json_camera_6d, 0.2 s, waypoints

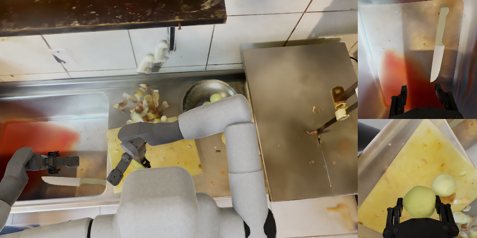R -156 172 1099, -7 40 91, -82 -55 18, 60. L -526 190 1204, -2 16 99, 6 99 -16, 55. Camera 1476, 0 -36 -93
{"right": {"position": [-0.156, 0.172, 1.099], "rotation": [-0.573, 0.734, -0.365, -0.816, -0.550, 0.177], "gripper": 0.060}, "left": {"position": [-0.526, 0.190, 1.204], "rotation": [0.998, -0.058, 0.026, 0.062, 0.985, -0.158], "gripper": 0.055}}

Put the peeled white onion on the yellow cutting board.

{"right": {"position": [-0.183, 0.201, 1.121], "rotation": [-0.573, 0.731, -0.369, -0.816, -0.551, 0.176], "gripper": 0.020}, "left": {"position": [-0.526, 0.190, 1.204], "rotation": [0.998, -0.060, 0.025, 0.063, 0.985, -0.158], "gripper": 0.055}}
